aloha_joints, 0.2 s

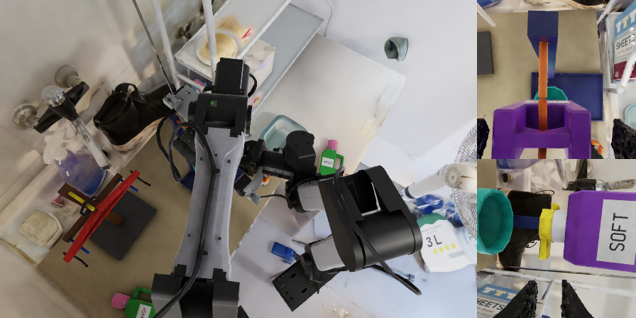R joints -21 89 16 57 -56 -104, 337 -128 296, 80 58 -18, 15 10 98, 19. L joints -42 110 110 -72 -25 -53, 368 -76 394, 49 13 -86, 26 -96 0, 85. Camera 71 30 987, 32 -23 -92, -58 -81 0
[-0.727, 1.912, 1.919, -1.257, -0.433, -0.924, 0.91, -0.362, 1.562, 0.277, 0.991, -0.971, -1.810, 0.21]

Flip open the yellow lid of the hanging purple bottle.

[-0.721, 1.901, 1.879, -1.236, -0.428, -0.920, 0.91, -0.362, 1.562, 0.277, 0.991, -0.971, -1.810, 0.20]
